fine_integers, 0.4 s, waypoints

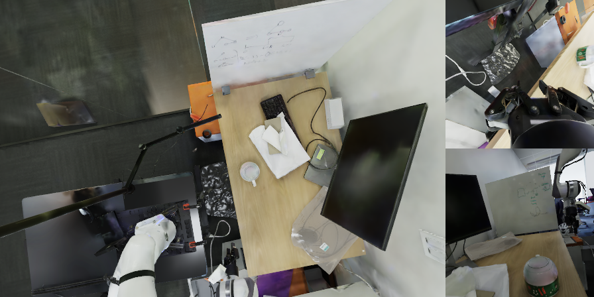R 345 -186 46, 8 51 -85, 57 68 46, 55. Camera 401 348 1142, 0 4 -100, 99 -17 -1
34505,-18625,4631,-9210,-27941,-8137,5478

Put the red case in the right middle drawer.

37793,-3872,7381,-9371,-25942,-8479,6169
